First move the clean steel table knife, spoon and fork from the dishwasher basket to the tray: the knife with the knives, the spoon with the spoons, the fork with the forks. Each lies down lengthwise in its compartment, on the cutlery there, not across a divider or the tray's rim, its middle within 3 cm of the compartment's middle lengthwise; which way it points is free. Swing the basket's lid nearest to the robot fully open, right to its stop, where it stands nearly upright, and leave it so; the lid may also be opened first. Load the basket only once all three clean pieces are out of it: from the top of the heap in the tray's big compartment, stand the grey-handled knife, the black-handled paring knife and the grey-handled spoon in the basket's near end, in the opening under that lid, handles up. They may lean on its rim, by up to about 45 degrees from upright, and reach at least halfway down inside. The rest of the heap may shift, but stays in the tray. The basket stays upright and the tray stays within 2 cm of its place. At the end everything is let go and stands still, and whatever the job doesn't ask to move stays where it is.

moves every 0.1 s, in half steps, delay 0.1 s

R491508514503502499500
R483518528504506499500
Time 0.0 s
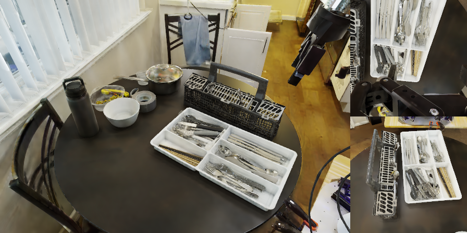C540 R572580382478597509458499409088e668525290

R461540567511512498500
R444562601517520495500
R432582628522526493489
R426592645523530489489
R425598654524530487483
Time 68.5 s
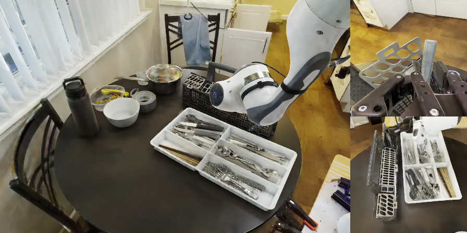C540 R599642434579546541534524409028e597517351

hold
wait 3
R492496497
R488492493
R471480485
R460470477
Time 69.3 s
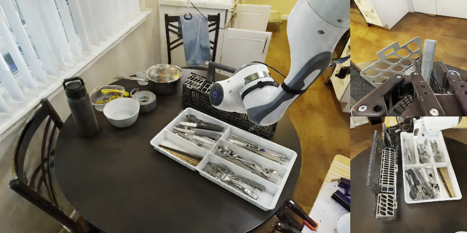C540 R598641433578546542534524409028e597517350

R434462470499504504500
R415458465498506510500
R385466471493510531500
R367476479491514548500
R355498496488518568500
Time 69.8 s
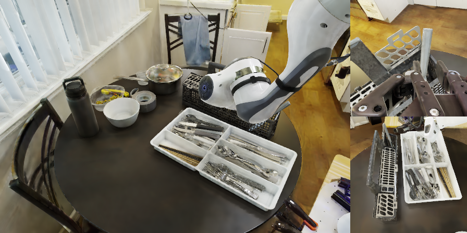C540 R584636429574553541530528409028e598515347

R347516512487520583500
R350538526485520588500
R355552536486522591500
R364570546486522591500
R367582549486522591500
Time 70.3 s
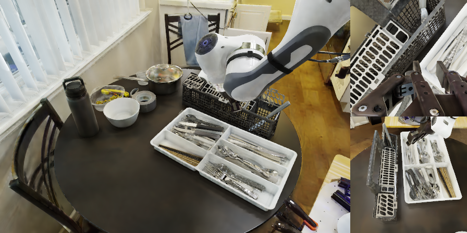C540 R557640430539587530503531405028e602514346

R378602555487520589500
R385618558486520586500
R403632556488516568500
R416640557491514554500
R434622548495508532500
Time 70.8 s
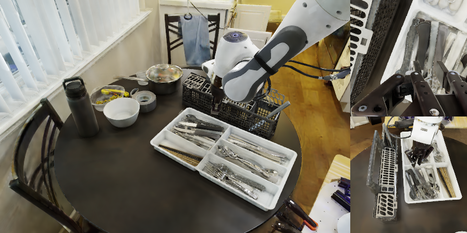C540 R536655439491597521477518404028e600519358

R444602541496504518500
R459568532498502510500
R468540523498500506500
R477522515
R485516512
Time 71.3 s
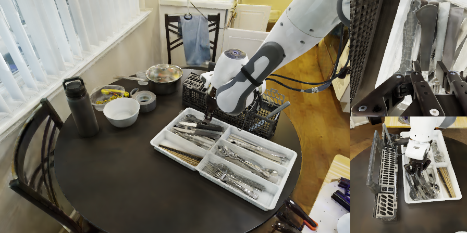C540 R530668443482596520473514405028e596528369

R488516510
R491518507
R494518506
R494516504
R495510502
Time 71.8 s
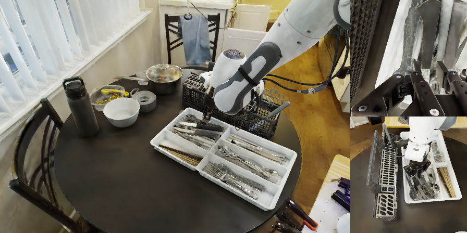C540 R529670445481596519473513405028e595530370

R497504503
hold
R500496500
R501496498
R501496496
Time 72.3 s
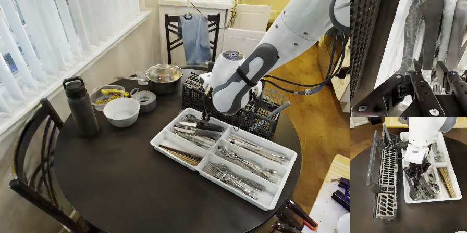C540 R528671445481596519473513405028e595531372

R501496496
R501496496
R503496497
R503496497
R503496497
R503500499
R502504501
R502516501
R503526503
R503536503
R501542503
R502540505
R502538507
R500530511
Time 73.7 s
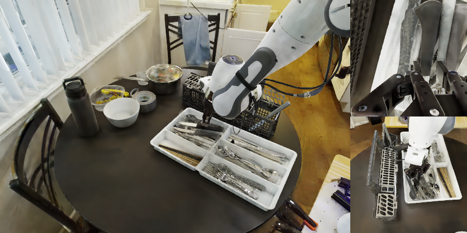C540 R529675444480596518473512404028e594533373

R498524512
R498518512
R498514512
R498512512
R498512512
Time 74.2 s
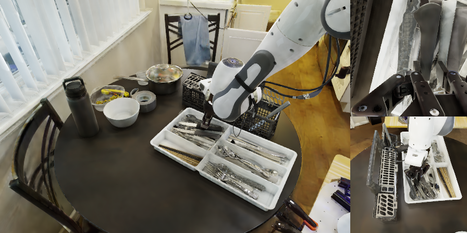C540 R529677444480596518473512404028e593534374

R498512512
R498512510
R499512508
R501512504
R501508503
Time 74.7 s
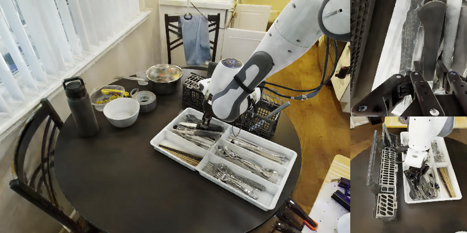C540 R529678445481596519473513405028e592535374

hold
R499496497
R499496497
R499496497
R499496497
R501496496
R501496498
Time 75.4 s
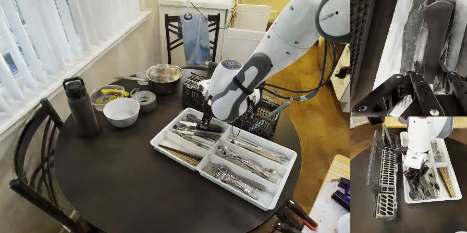C540 R529679446481596519473514405028e592536375

R501496498
R501496498
R501496498
R501496498
R501496498
R501496496500502500472
R501496498500502500472
R501496496500502500475
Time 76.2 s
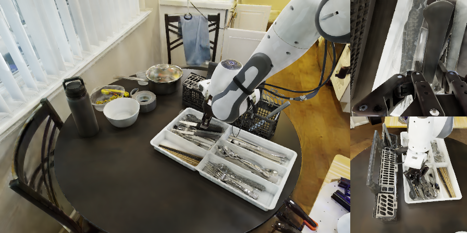C540 R528678446480596519474514405022e592536375

R506502496498502499482
R506504496498502499482
R505502498500502500482
R505502498
R505502498
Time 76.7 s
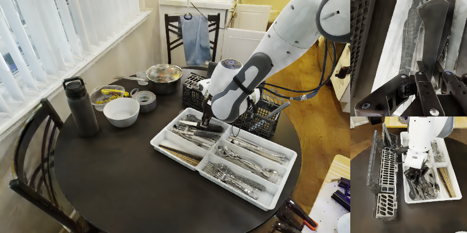C540 R528678446480596519473514405018e592536374

R503502497
R503500499
R503496499
R503490499
R502478501
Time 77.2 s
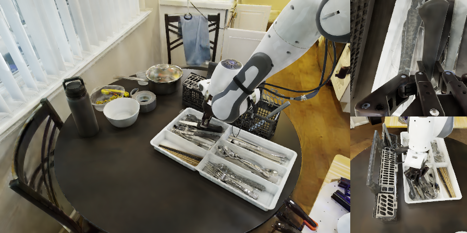C540 R528678446481596519473514405018e592535374

R499464502
R499446504
R499434504
R501422498
R504414495
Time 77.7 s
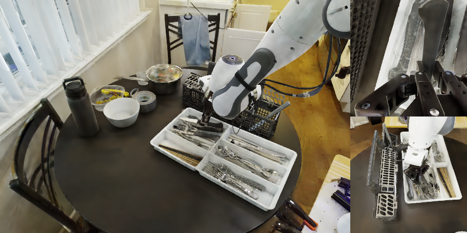C540 R528673446481596520473515405018e594532372

R503424491
R504438489
R503460491
R501478492
R498488495
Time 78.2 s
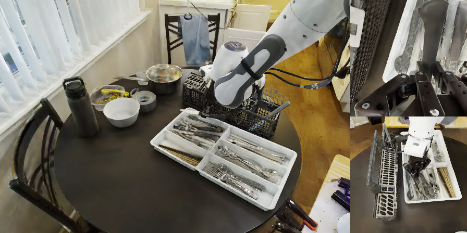C540 R530662446481596521473516405018e597526367

R495492496
R492492497
R494492498
R496492501
R497494501
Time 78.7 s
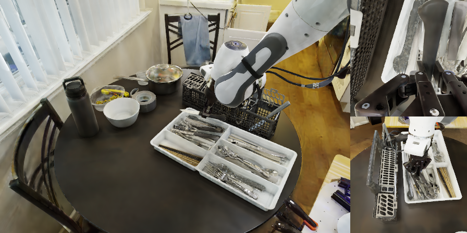C540 R529661445481596520472514405018e598525366

R497498503
R499500504
hold
hold
hold
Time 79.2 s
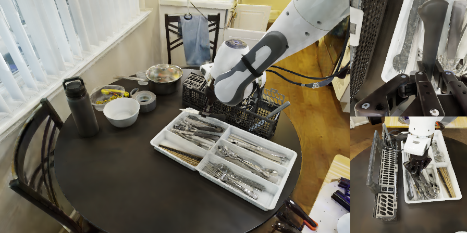C540 R529660445481596520473514405018e598525366

hold
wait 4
R504486495498498493490
R510468491498498489490
R530424481496494464490
R550386474496490445490
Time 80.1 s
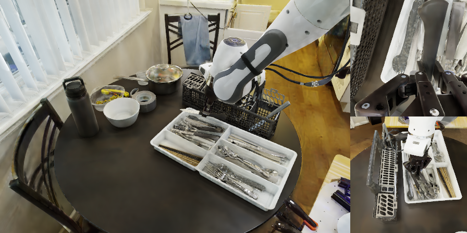C540 R530659444486598516475512404018e599523364

R574356472496486424490
R591342473498488412490
R611350481501488404490
R623366489502486401490
R635390498502486401490
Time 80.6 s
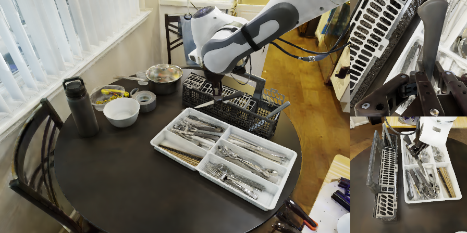C540 R547632436537592510496512401018e598518354

R643406505501484398490
R650426510499482397490
R653442511497480397490
R650466508499482410490
R650484504499482421490
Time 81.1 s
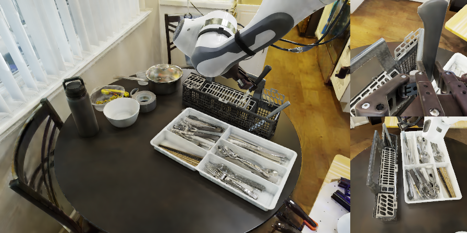C540 R573617432581558511511504401018e593520352

R625498501503486446490
R600504500506488466490
R560498505508490484490
R531490509509490493490
R513486511511490498490
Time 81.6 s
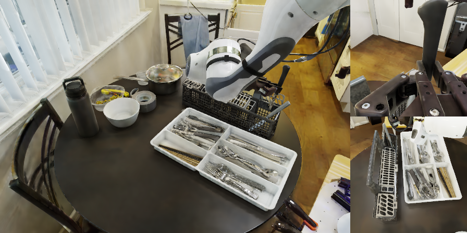C540 R593619430594533512515495401018e591521354

R506484513511492500490
R504486512511492500490
R503488514511492500490
R505492510511492500490
R502498507508494501490
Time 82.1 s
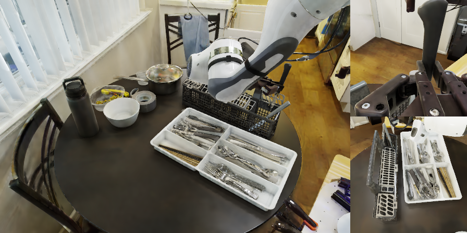C540 R593617431594532515517497401018e592521353

R501504504506498502490
R501504503
R501504503
hold
hold
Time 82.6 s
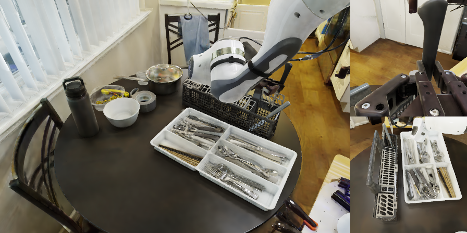C540 R594617432593532518518500402018e592520352

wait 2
R497508501
R497516501501500498490
R497540501499500496490
R499560502500500494490
R499586502499500496490
R499602504501500498490
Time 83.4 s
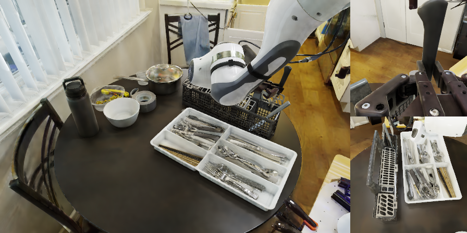C540 R594623432593532518519501402018e591522354

R498610506502500507490
R499612508503500514490
R501600509503502516490
R504590508503504516490
R504572506502504511490
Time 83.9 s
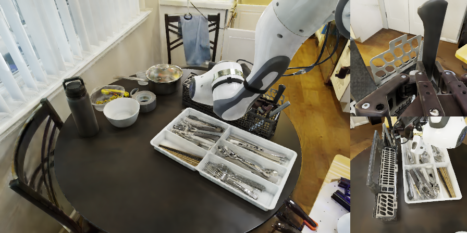C540 R593641432590538520521504402018e586527359

R503560503500504506490
R502544501
R502534501
R500524500
R499518502
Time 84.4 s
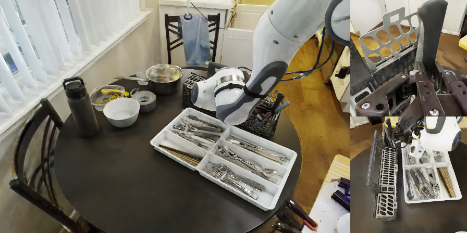C540 R594648432589541520520505402018e585529361

R499514504500504500514
R499512504500504500511
R499512504500504500511
R499512504
R499512504
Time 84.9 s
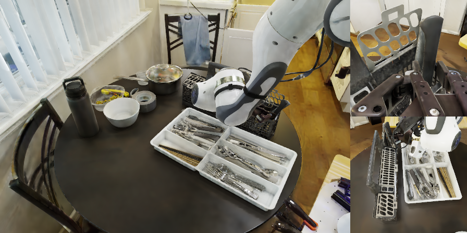C540 R594649432589541520520505402029e585530361

R499510502
R500506500
R499502497
R498500495
R498498495
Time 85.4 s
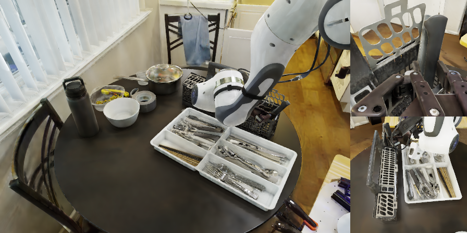C540 R594650434589541520519505402029e584531362

R498498493
R500498494
R500496494
R501496496
R501496496
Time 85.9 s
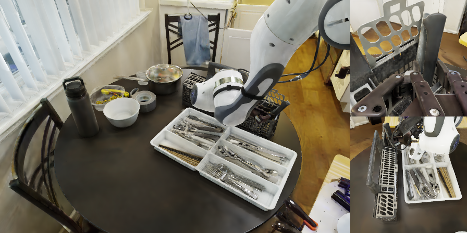C540 R594650433589541519519505402029e584531362

R503494499
R503494499
R503494499
R501494498
R501496498
R501496498
hold
R492492497
R484490496
R465480491
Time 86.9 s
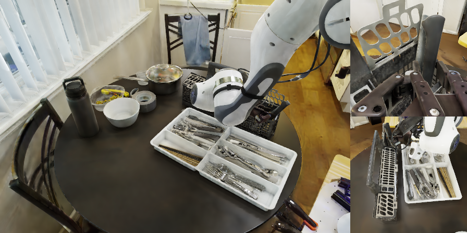C540 R593649433589541519518505402029e584531362

R447472489
R421466484499502508500
R399464480501504515500
R377472481502514537500
R364478482504524555500
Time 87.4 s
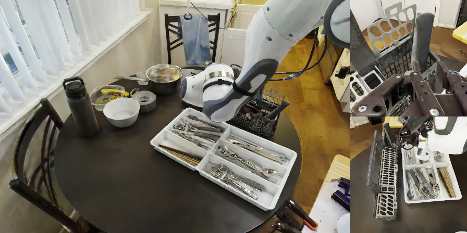C540 R581645429587546517515507401029e584529360

R357490488506532572500
R352502497510536584500
R354516504512538590486
R357524506514540590486
R357534506514542590474
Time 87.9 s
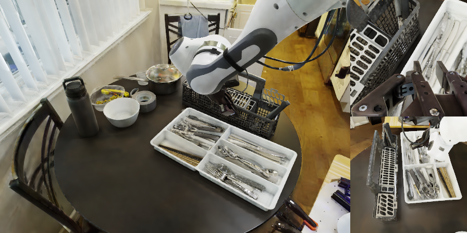C540 R553643426558581503488512401022e589524357

R361542502514542590483
R365548502512542590485
R369552503513542588494
R374560507513542586500
R377566511512542583500
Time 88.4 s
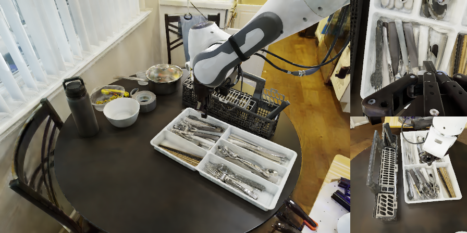C540 R524650427502600500457501410000e594522358

R388586517510532567500
R399604525509522550500
R425604530509510529500
R442594532507504515500
R461566531505498508500
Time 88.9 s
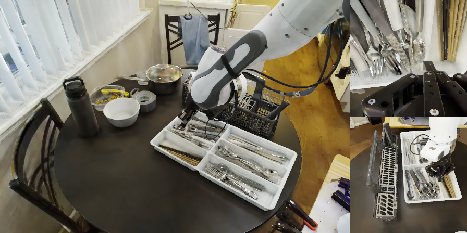C540 R505665428467594508441486421000e592529366

R473538526507496505500
R484520522505496504500
R488514515506494502500
R491514512506494502500
R495516509506494502500
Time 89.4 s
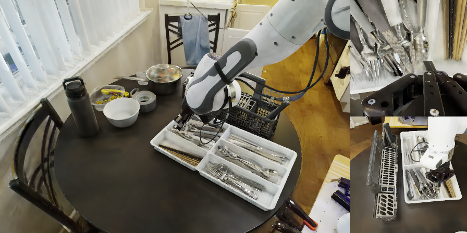C540 R502667431465593508440485421000e589533370

R497516508506496502500
R498514506
R497508503
hold
hold
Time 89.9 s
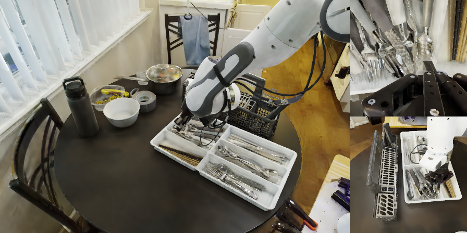C540 R502670432464593510442486420000e588535371

R498496499
R501496498
R503498499
R503498499
R503498499
R503498499
R504498499
R504498499
R503502497
R503504497
R504514495
R505522493
R505532493
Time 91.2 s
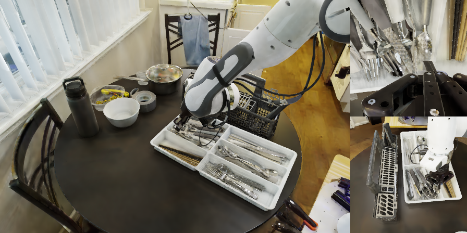C540 R501670432464593510442486420000e588535371

R502542494
R501542496
R501542498
R499536502
R499534504
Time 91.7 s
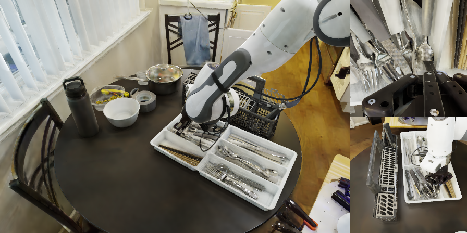C540 R502675430464593510442486420000e587538373

R497530503
R497528503
R498524506
R501520509
R504516512
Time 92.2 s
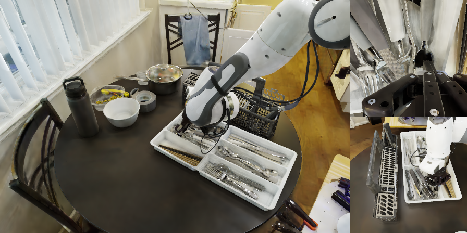C540 R502678431464593510442486420000e586540374

R509514516
R512512519
R514510520
R513508517
R510506512
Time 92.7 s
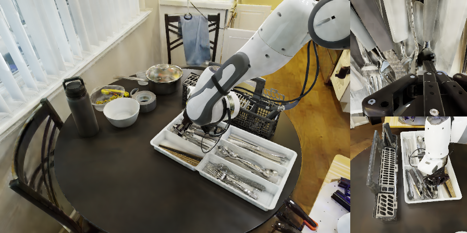C540 R503678432464593511442487420000e587540375

R507498509
R504492506
R509476499
R515462493
R534454478499498497514
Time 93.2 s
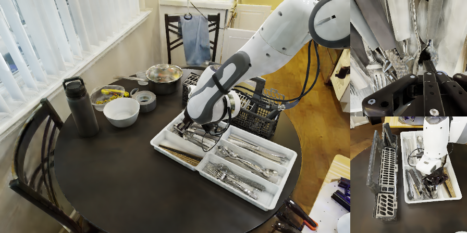C540 R504677434464593511441487420000e588538374

R553452460499498496513
R572464441500498494522
R584474428500500494512
R588488428502500494510
R585500431
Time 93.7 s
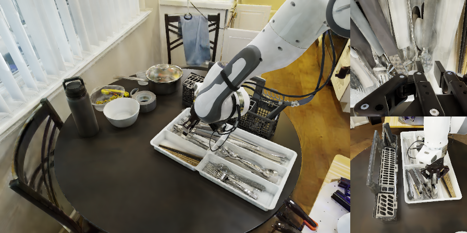C540 R513672427466593513441489420024e591532370

R569504444503500497500
R554506458
R533502474
R519496483
R512492491
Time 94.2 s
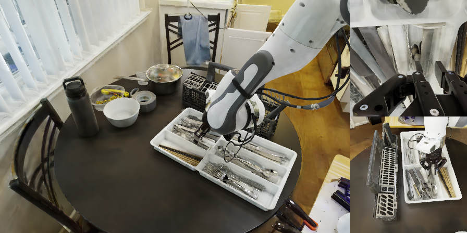C540 R521675421468594514440491420024e594529368

R508490495
R506490494
R506490494
R506492494
R506494496
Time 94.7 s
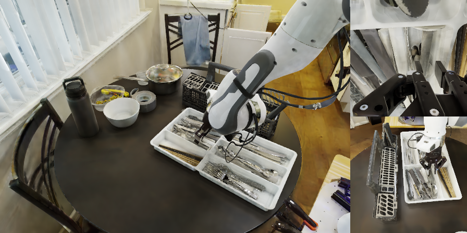C540 R522674420467594514440491420024e595528368

R503498497
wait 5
R497506501
R497510501
R497520501
R496530499
R496538501
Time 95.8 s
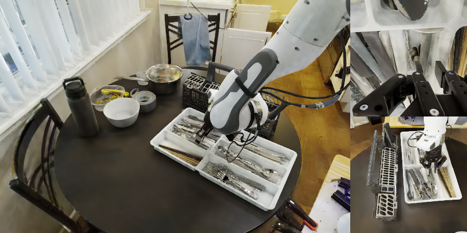C540 R522673419468594514441491420024e595528368

R495542502
R494540504
R492536505
R491532507
R489528507
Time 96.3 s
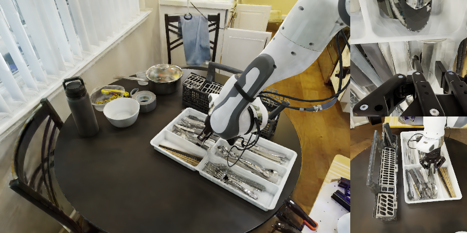C540 R523678419468594514440491420024e594530370

R489524507
R489522507
R489520507
R489518507
R490516505
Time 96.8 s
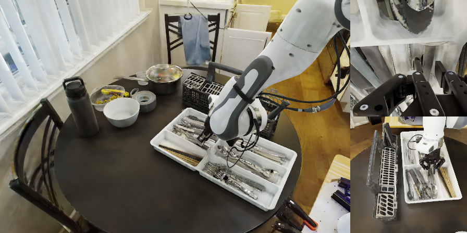C540 R523679419467594514440491420024e594532371

R492512504
R493508502
R496504499
hold
R499498497
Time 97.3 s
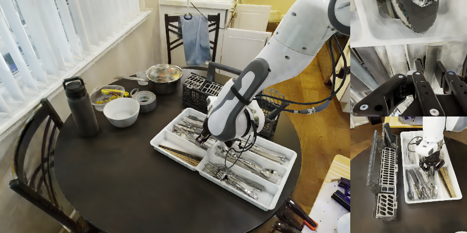C540 R522681420467593514440491420024e593533373

R499496496
R499498496
R499498496
R499498496
R499498496
